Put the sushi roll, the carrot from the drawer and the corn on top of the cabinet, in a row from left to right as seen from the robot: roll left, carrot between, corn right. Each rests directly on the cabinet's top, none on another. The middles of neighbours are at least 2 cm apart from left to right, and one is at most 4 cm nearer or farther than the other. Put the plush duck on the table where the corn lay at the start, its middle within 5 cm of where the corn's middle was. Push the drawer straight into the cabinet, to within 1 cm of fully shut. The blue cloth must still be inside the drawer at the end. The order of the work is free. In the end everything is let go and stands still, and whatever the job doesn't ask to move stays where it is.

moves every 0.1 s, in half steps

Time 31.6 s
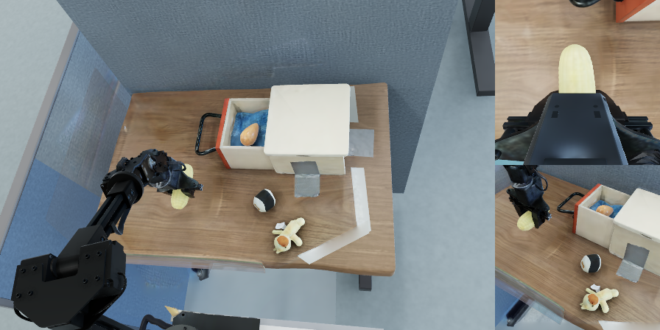C561 R434677330504598519402500517032

R499488504
R499494502
hold
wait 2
R523478507
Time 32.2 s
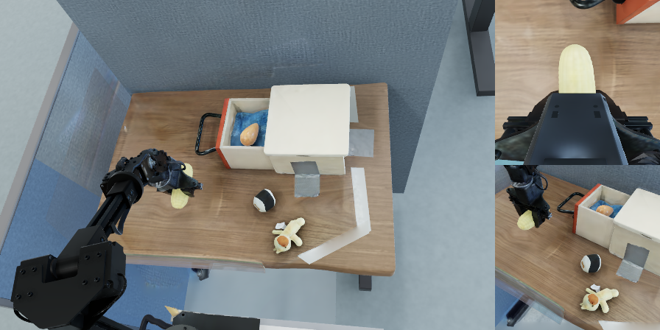C561 R434676330504598518401501515032

R547460512
R565456522
R573462523504506501490
R570470519502506501490
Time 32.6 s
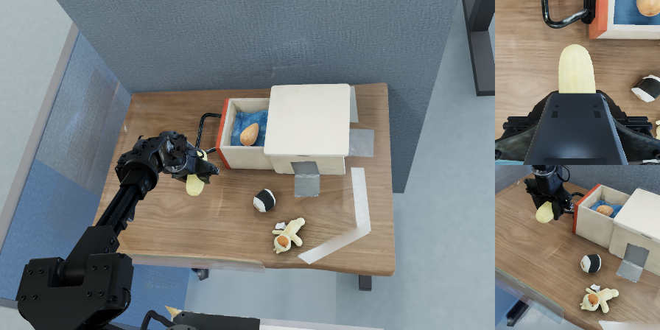C561 R445669334503598519401501513032

R572474520502506501490
R574478519
R574476519502506501490
R575484517499506502490
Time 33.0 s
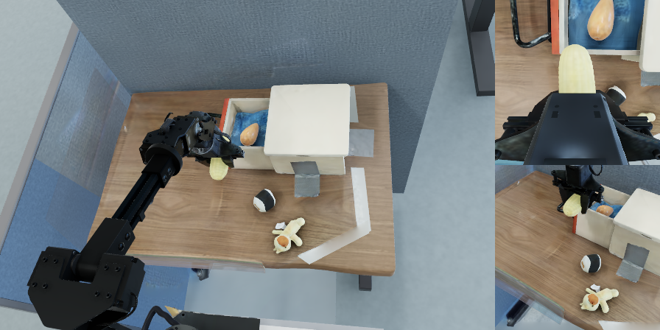C561 R457663338503598520401500513032

R577484518499506502490
R576486520
R577488518
R577492518
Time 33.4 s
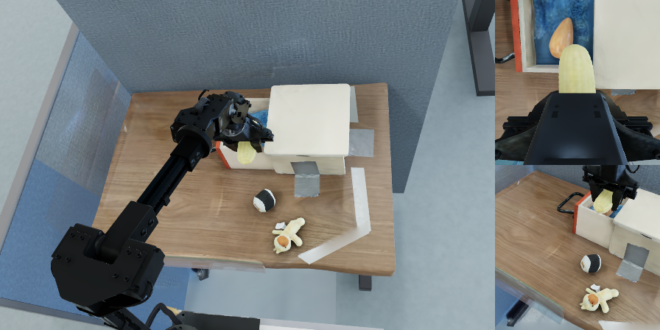C561 R471659342503598520401500514032

R575492517
R575494517
R577496518
R577498518
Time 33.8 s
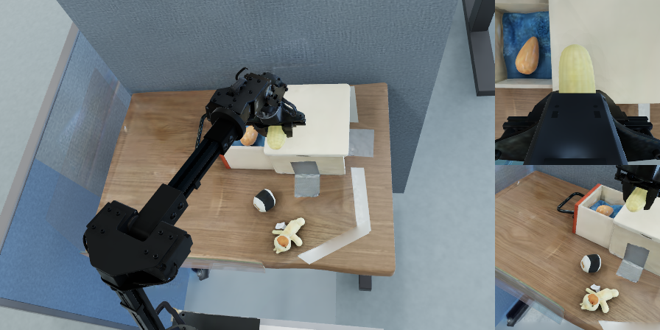C561 R484657346503598520401500514032

R577504518
R577508518499502502490
R575510517
R566522513
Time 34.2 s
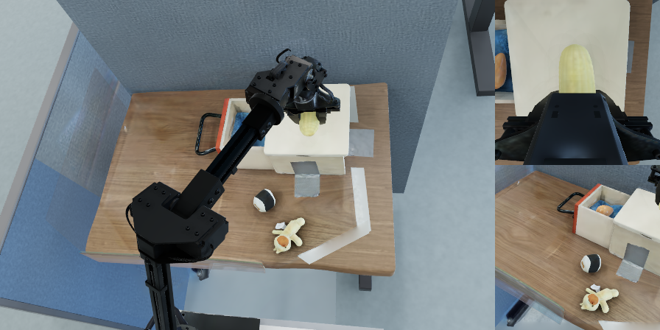C561 R498656350503598521401500514032

R552532510
R540532507
R529526507
R525520508
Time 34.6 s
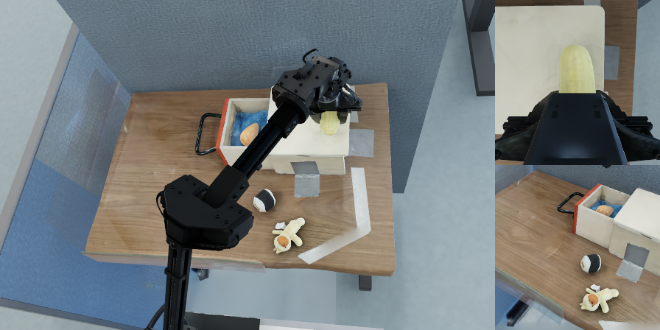C561 R506661351503598520401500515032

R519516506
R512518503
R504518501
R501518503
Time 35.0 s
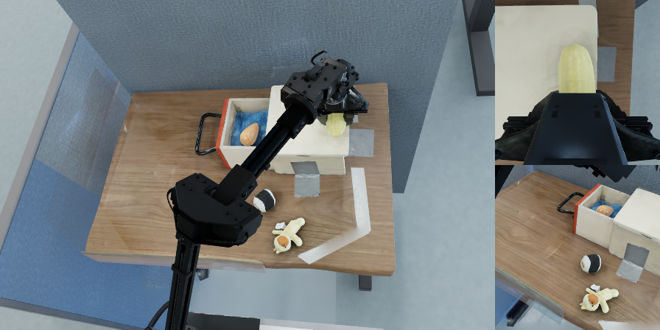C561 R508663351503598519401500515032

R499518502
R499518502
R499514502
R499508502500498500521
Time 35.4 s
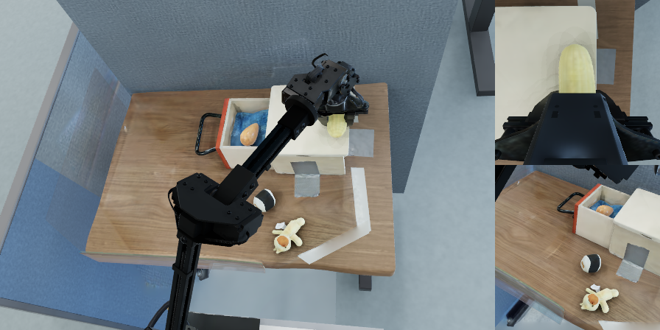C561 R508665352503598520401500515034

R499506502500498500521
R499506502500500500515
R499504502
R499506502
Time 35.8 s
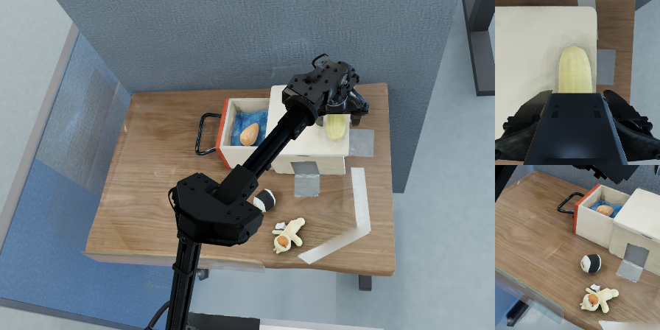C561 R508665352503598520401500514052

hold
hold
hold
hold
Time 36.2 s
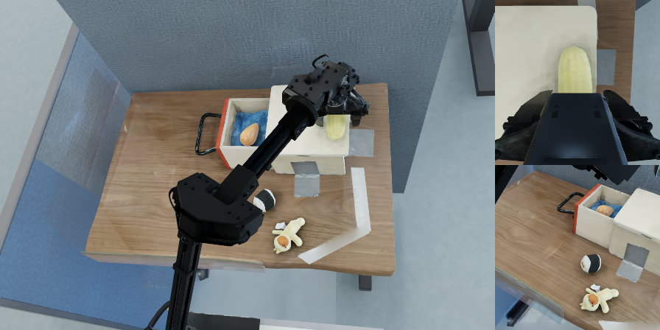C561 R508665352503598520401500514052

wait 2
R499478497
R498458495
R498440495
R500430496
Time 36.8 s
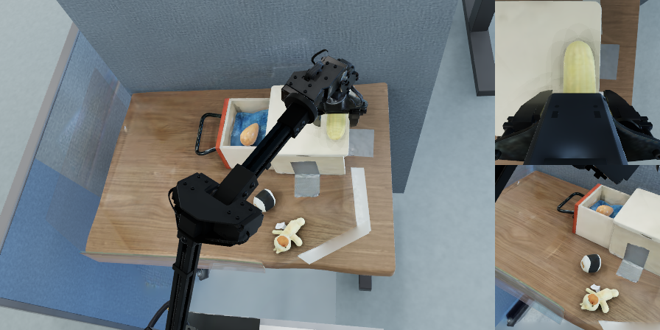C561 R507661351501598517401498513052

R479432498499506497490
R456442502493514495490
R437466507491514496494
R418486517491508496500
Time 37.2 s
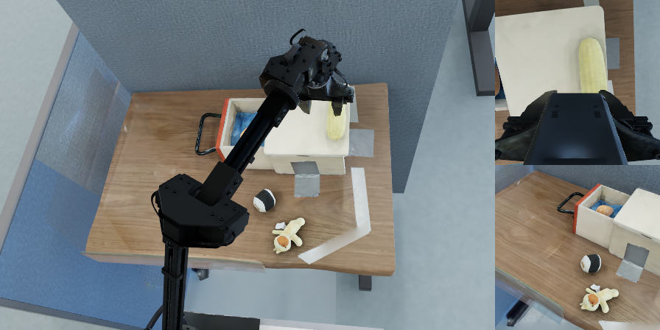C561 R500653351504599514403500525042

R416496516491506496500
R421506516491508496500
R423512514490510494500
R422514516490508494500
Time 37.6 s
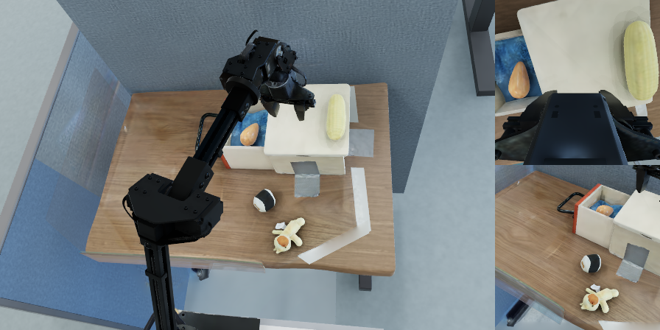C561 R486656353506600504406504534042

R422520516489508496500
R422524516491508496500
R432526514491506496500
R451516510493502495500
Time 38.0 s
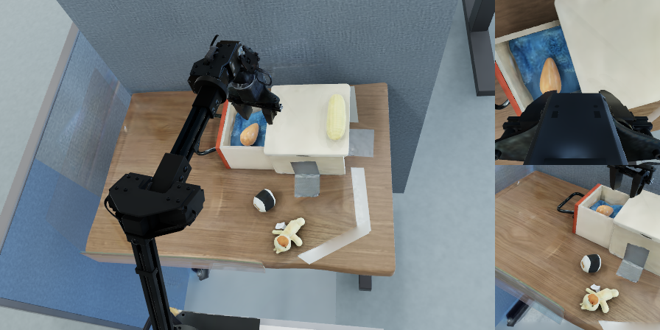C561 R474659355508600499409508540042

R465516507495502496500
R473524504495504496500
R478528502494504498500
R481522503494502498500
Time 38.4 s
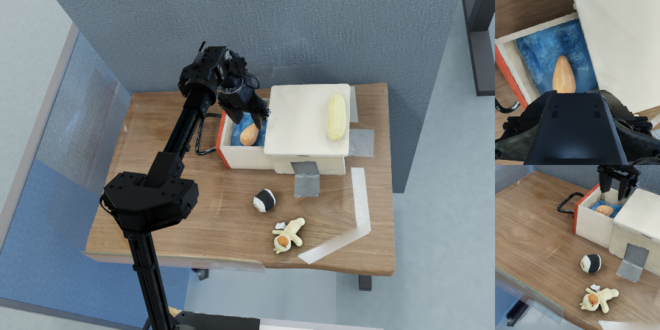C561 R469664356509599495410511543042

R486516503495502496500
R488512502
R488510502499502497500
R490512503496504499500
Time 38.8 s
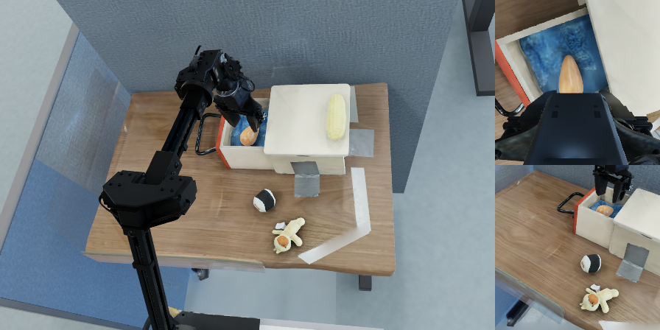C561 R467667356510599493412512545042

R490512503
R492510503
R496504500
hold
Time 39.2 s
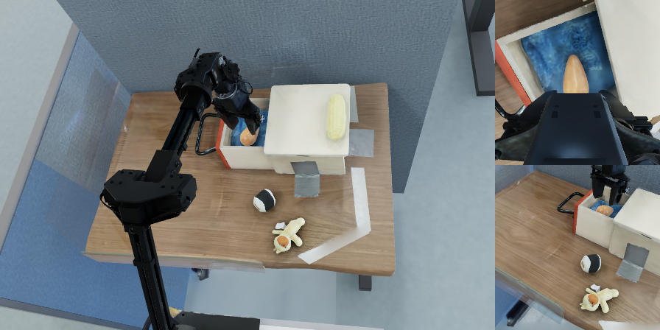C561 R466669356510599491412513545042

hold
R499496502
hold
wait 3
R504512495
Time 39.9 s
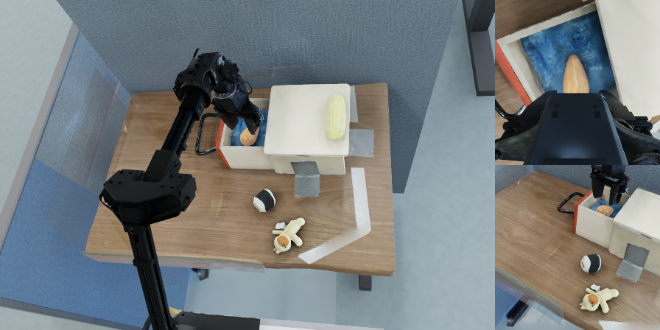C561 R466669357511599492412513545042

R510528491500496500500
R509538488
R508540490
R507530494
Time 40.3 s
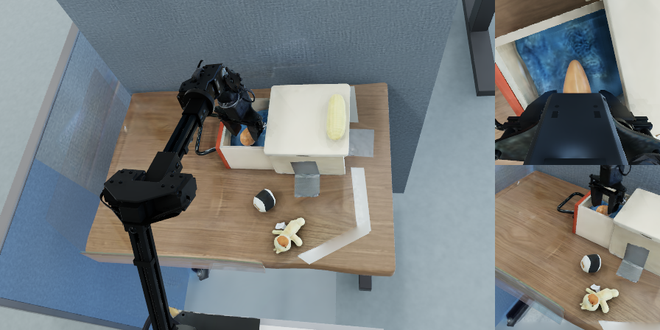C561 R466675356511599493411513544042

R507522494
R506512496
R504508495
R505506498
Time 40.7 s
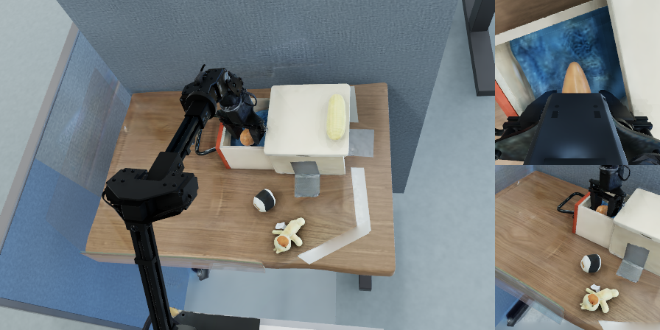C561 R466677356511599492411513544042

R505506498
R505504498497500501477
R503504497497500501477
R506504496498500499487
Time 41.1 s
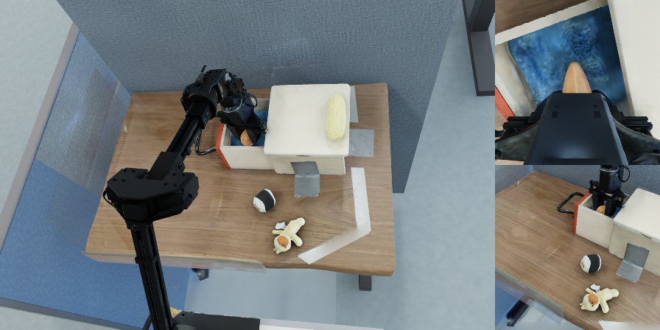C561 R466677356511599492411514544028

R506504496498500499492
R505502498500500500492
R501500498500500500492
R500480500
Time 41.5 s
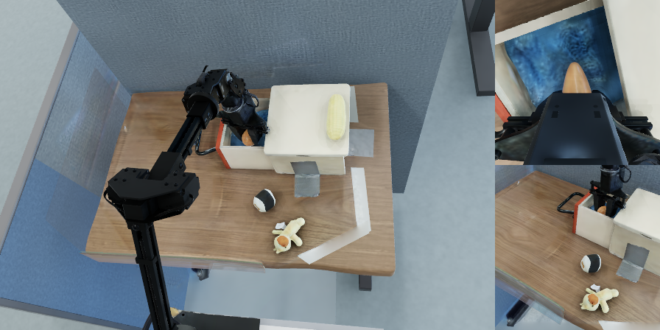C561 R467677355511599491411514544027

R496462500
R497428501
R498402506
R499426508
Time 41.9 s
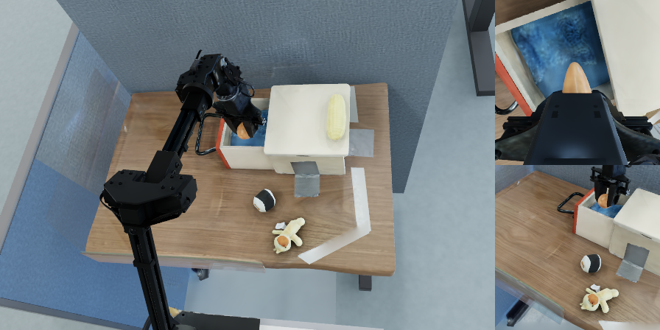C561 R466667355511599489411515544027

R498468506
R497492501
R498494499
R498494499
R498494499
R498498499
hold
R524486499504492506490
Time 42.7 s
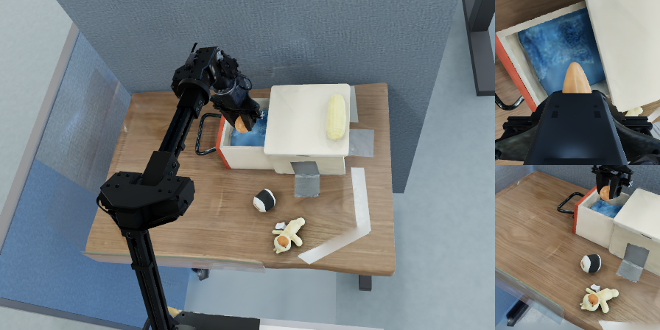C561 R467664355511599490410514542027

R552472495508482507490
R550478494507492505490
R559482491509494506490
R568490493508484507490
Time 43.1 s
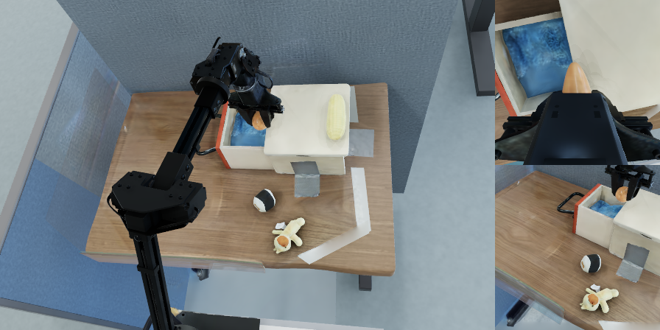C561 R476661354508600495405509530027

R577488492510484506490
R577502490510488506490
R567514488510490506490
R555520492509492506490
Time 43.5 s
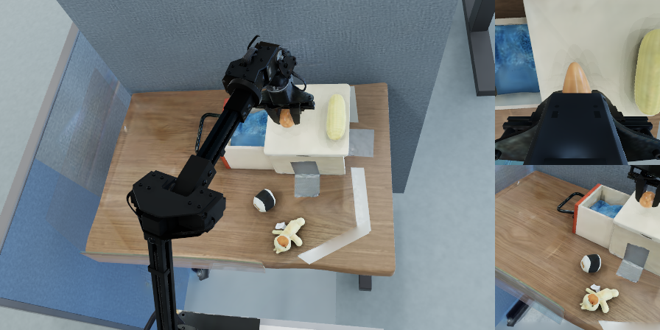C561 R488660352503600502402503519027

R543516494505494504490
R536514497505496504490
R529510499506496502490
R517508500
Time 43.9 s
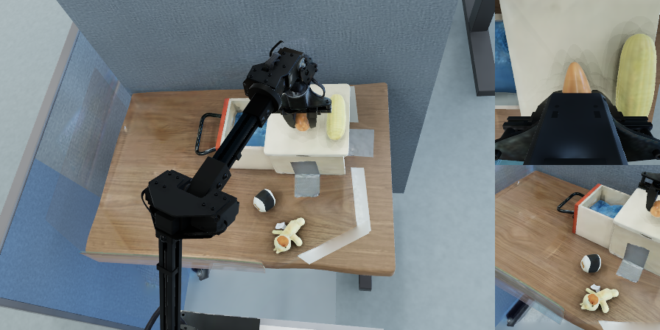C561 R494662351501600504401500514027

R508508501
R504514501
R504516501
R504518501
